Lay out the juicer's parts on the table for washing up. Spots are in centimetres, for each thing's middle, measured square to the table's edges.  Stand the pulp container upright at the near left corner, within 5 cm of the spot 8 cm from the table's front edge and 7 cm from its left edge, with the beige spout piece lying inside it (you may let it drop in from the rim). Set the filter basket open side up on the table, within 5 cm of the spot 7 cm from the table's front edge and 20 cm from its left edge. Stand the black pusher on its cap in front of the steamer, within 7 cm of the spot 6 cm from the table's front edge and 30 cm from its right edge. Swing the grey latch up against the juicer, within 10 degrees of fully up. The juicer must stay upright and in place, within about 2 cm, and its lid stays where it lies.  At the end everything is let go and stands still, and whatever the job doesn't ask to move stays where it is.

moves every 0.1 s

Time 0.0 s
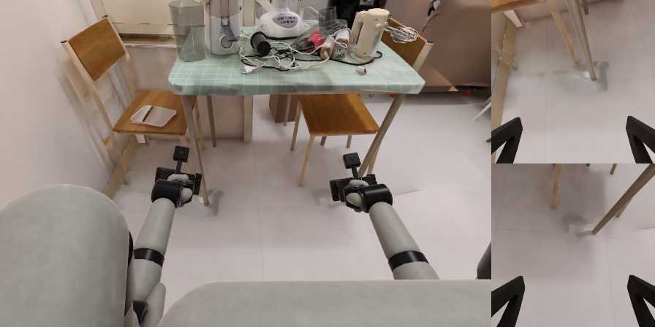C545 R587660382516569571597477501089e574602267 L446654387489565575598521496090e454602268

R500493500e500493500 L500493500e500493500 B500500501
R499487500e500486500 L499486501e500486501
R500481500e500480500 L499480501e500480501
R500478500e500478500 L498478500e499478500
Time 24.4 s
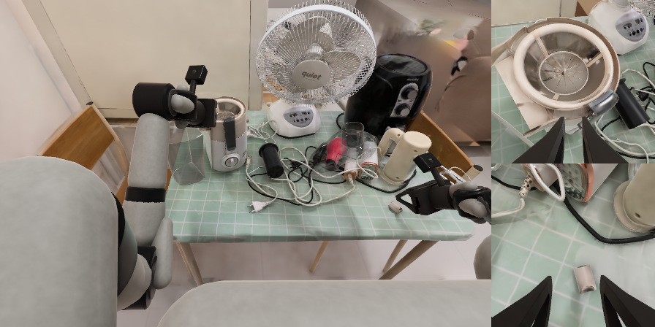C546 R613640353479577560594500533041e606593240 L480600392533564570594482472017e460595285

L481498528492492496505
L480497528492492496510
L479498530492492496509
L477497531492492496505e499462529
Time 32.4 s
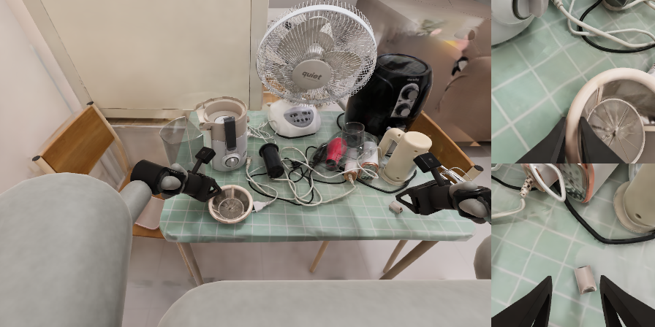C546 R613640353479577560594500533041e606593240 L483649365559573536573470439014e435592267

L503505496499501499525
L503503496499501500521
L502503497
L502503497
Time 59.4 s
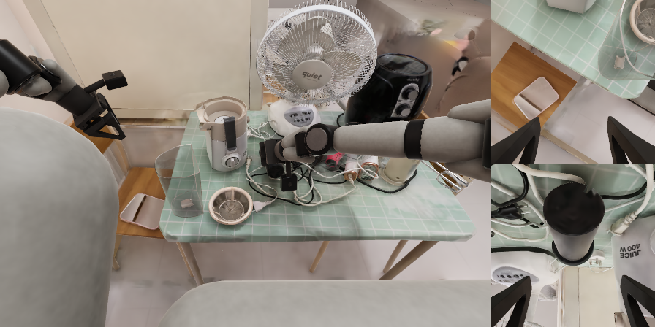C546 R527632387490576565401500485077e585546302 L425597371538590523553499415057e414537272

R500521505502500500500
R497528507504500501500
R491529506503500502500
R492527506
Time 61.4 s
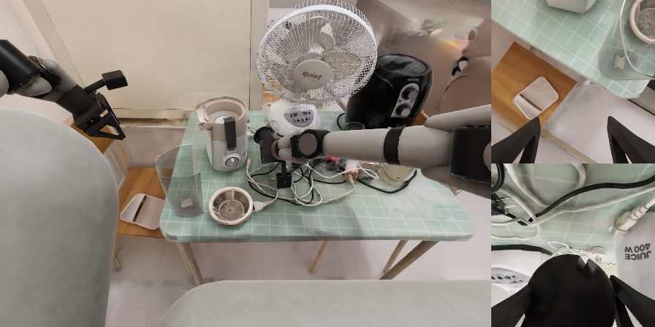C546 R525634394489571569401499485056e580551304 L425597371538590523553499415057e414537272

R507488499
R505498497
R504502497
R504501498
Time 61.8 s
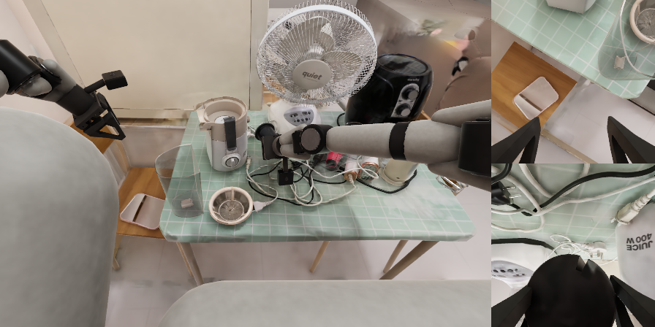C546 R526632394489572569401499485056e581549304 L425597371538590523553499415057e414537272

R503501498
R503501498
R502501499
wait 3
R502499498499502501490
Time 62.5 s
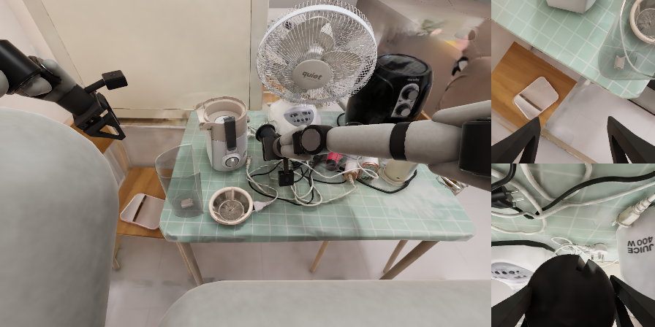C546 R526633394490572568401499486056e581549304 L425597371538590523553499415057e414537272

R503498496498503502490
R506495492497507506490
R509493490495510508490
R512492489494513510490
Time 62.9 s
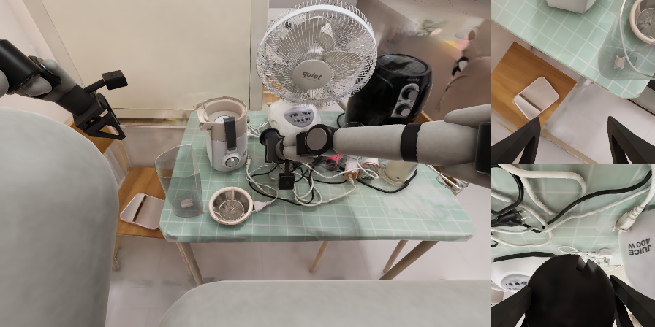C546 R529633389491576564400491496056e585548302 L425597371538590523553499415057e414537272

R513490490493515511490
R512490489493515511490
R513491488493515511490
R513491489493515511490
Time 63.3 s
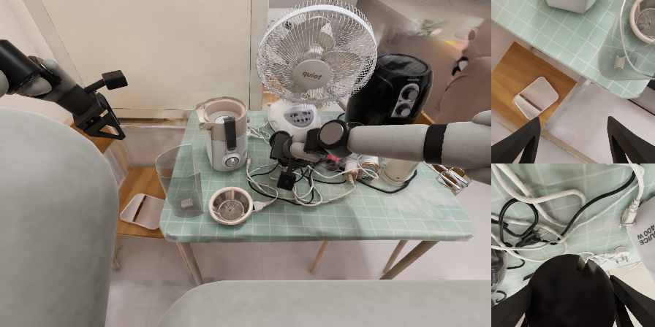C546 R532631384491581557404478516056e592547299 L425597371538590523553499415057e414537272

R513491490493515511490
R512491490493515511490
R512491489493514511490
R512491490493514510490
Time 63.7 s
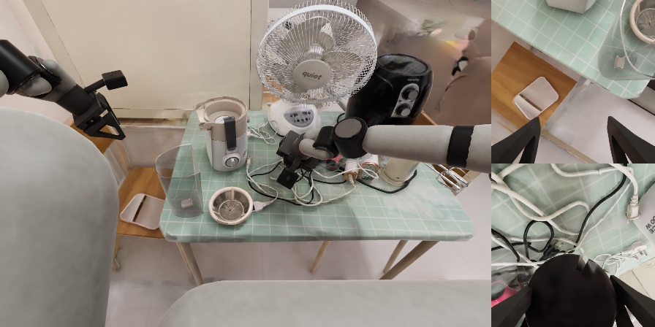C546 R536628378489586550413467537056e598546295 L425597371538590523553499415057e414537272

R513491490493515510490
R512491490493515511490
R512492490493515511490
R514493490493515510490
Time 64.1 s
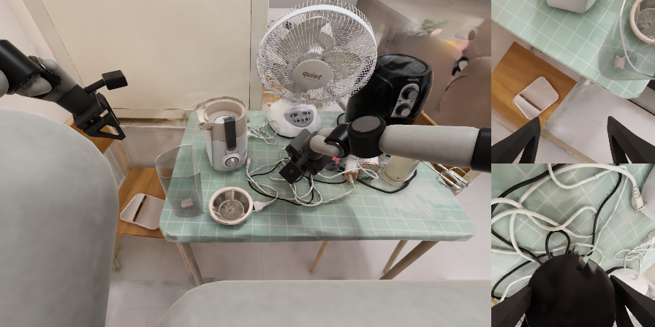C546 R541626372484590541431460560056e604544290 L425597371538590523553499415057e414537272

R514493490493515510490
R514492490493515511490
R515492491493515511490
R516494491493515510490
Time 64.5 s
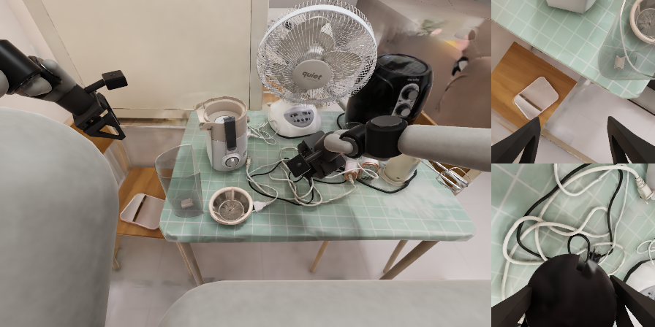C546 R546625366478592533451460578056e609543285 L425597371538590523553499415057e414537272

R516494492494515511490
R517494492494514511490
R519494493493515510490
R519494493493515510490
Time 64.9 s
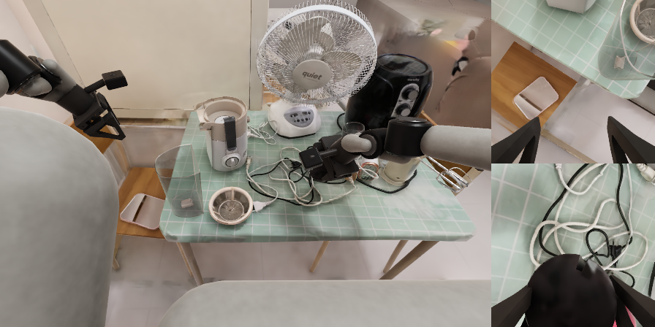C546 R552623361470591528474464590056e613541280 L425597371538590523553499415057e414537272

R518494493494515511490
R521496494494515510490
R523498494493515510490
R523498496493515510490
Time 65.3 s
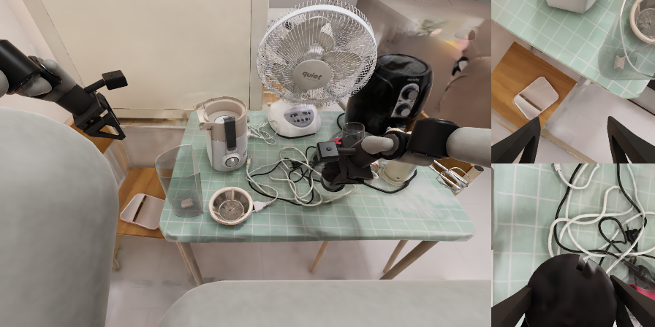C546 R559623357462589524498473596056e616539275 L425597371538590523553499415057e414537272

R524499496494515510490
R525499497494515510490
R528501497493515510490
R529501499493515510490
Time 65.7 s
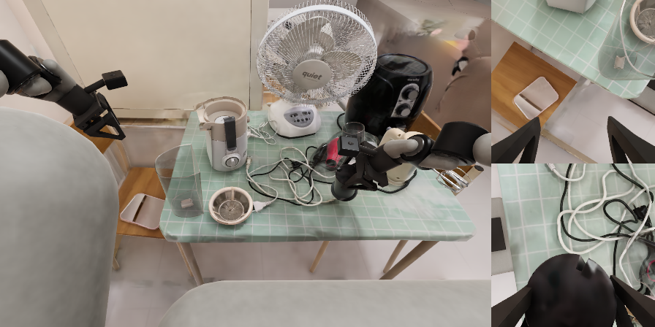C546 R567623354453585523520486597056e618537270 L425597371538590523553499415057e414537272

R528502499493515509490
R528502499493515509490
R527501498493514510490
R529502498493514510490
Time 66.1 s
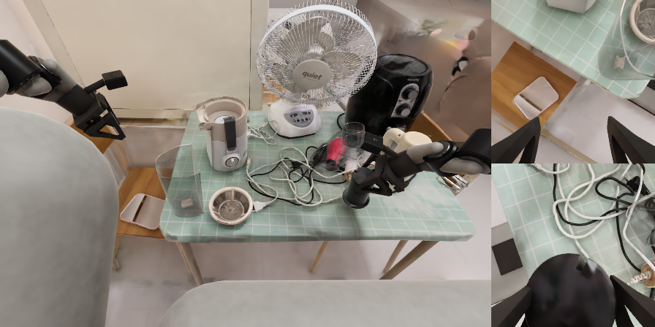C546 R578625353445580524541501591056e620536268 L425597371538590523553499415057e414537272

R529502498493514510490
R518501500496509506490
R515501500497507504490
R513501501497508506490
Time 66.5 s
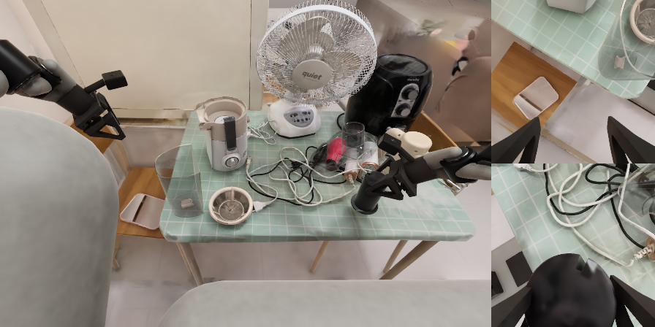C546 R584626352440576526552512585056e621536266 L425597371538590523553499415057e414537272

R515502501497507505490
R513505500498505502490
R506505502499503502490
R504504503
